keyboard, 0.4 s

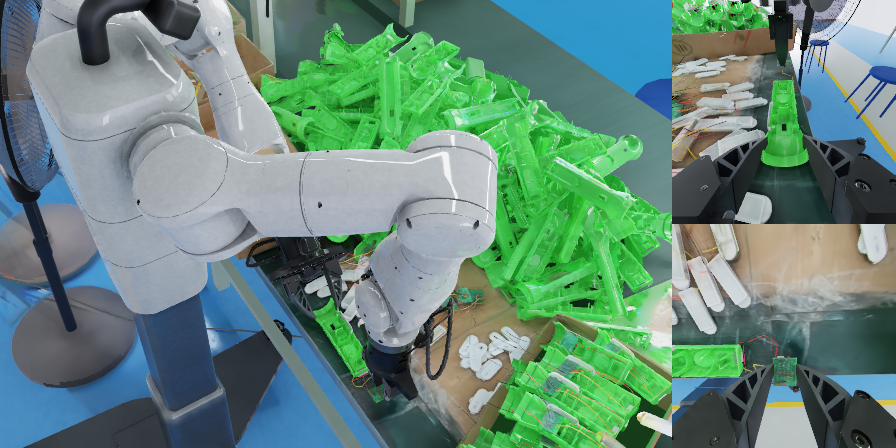R 73 1096 688, -2 100 2, 49 3 -87, 26. L -22 1113 871, 39 59 -71, -88 0 -48, 53. Camera 1141, 0 71 70, 100 0 0

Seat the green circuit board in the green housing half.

R> a11 r6 w20 e1 x26 L> x40
